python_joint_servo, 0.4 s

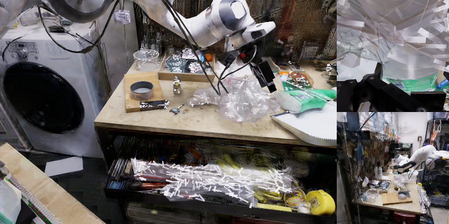R joints -17 53 -8 -64 -34 127 52, 722 -412 69, 0 -59 -81, 81 47 -35, 88. Camera 23 -521 451, 64 48 -60, 59 -81 -2
arm.servo_j([-0.304, 0.921, -0.133, -1.121, -0.601, 2.216, 0.901])
arm.gripper.move(0.088)

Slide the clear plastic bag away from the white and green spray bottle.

arm.servo_j([-0.288, 0.875, -0.139, -1.180, -0.600, 2.191, 0.948])
